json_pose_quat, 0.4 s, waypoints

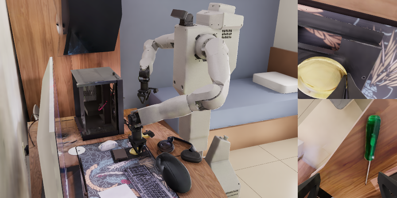R 294 -241 122, 0 0 -100, 65 76 0, 79. L 524 304 27, -7 1 -100, -19 98 2, 2. Camera 976 1695 883, -33 -88 -34, -94 35 0
{"right": {"position": [0.294, -0.241, 0.122], "rotation": [0.001, -0.349, -0.937, 0.002], "gripper": 0.079}, "left": {"position": [0.524, 0.304, 0.027], "rotation": [0.035, 0.097, -0.995, -0.009], "gripper": 0.002}}

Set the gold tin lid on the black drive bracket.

{"right": {"rotation": [0.001, -0.349, -0.937, 0.001], "gripper": 0.080}, "left": {"position": [0.526, 0.304, 0.027], "rotation": [0.033, 0.097, -0.995, -0.009], "gripper": 0.014}}
